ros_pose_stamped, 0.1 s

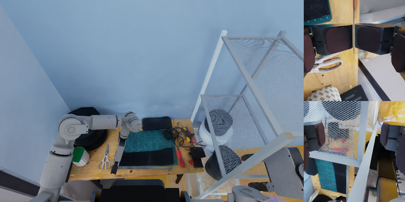R 172 -503 416, 27 1 -96, -96 -1 -27, 101. L 289 220 42, -45 30 -84, -88 0 47, 4. Camera -45 -36 1195, 64 -1 -77, -1 -100 1
right_pose: {position: {x: 0.1715, y: -0.5027, z: 0.4162}, orientation: {x: -0.703, y: 0.698, z: -0.093, w: 0.101}}
right_gripper: {position: 0.1010}
left_pose: {position: {x: 0.2892, y: 0.2197, z: 0.0420}, orientation: {x: 0.653, y: -0.703, z: -0.273, w: 0.065}}
left_gripper: {position: 0.0044}

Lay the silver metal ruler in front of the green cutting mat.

right_pose: {position: {x: 0.1733, y: -0.5020, z: 0.4180}, orientation: {x: -0.703, y: 0.698, z: -0.094, w: 0.101}}
left_pose: {position: {x: 0.2877, y: 0.2207, z: 0.0327}, orientation: {x: 0.647, y: -0.706, z: -0.280, w: 0.067}}
left_gripper: {position: 0.0041}
